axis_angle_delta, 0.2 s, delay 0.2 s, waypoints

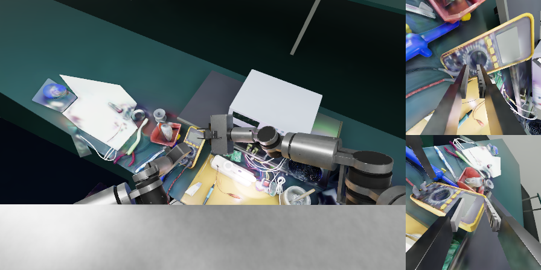R 464 11 163, 34 74 -58, 84 4 54, 27. L 393 83 108, 53 -28 -80, 46 -70 55, 11. Base. Camera 83 2 869, 47 0 -88, 0 -100 0

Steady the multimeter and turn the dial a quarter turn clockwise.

right position: 0.0 0.1 0.1; rotation: -0.12 -0.15 -0.98 0.5; gripper: 2.7
left position: 0.1 -0.1 -0.1; rotation: -0.03 -0.16 -0.99 0.8
base: 1.1 -0.8 0.0
